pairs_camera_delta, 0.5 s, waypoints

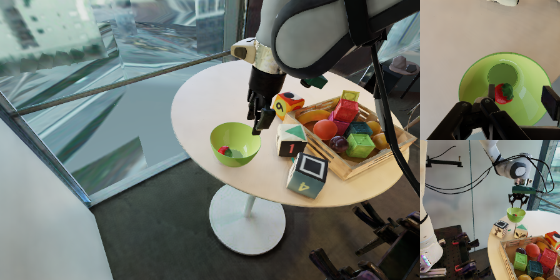R 118 -42 548, -6 69 73, 9 73 -68, 58. Camera 509, 1 -70 -71

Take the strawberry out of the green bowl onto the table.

position x=-57 y=+9 z=+7 rotation rx=-0.5 ry=-5.2 rz=-9.0 grip=+1
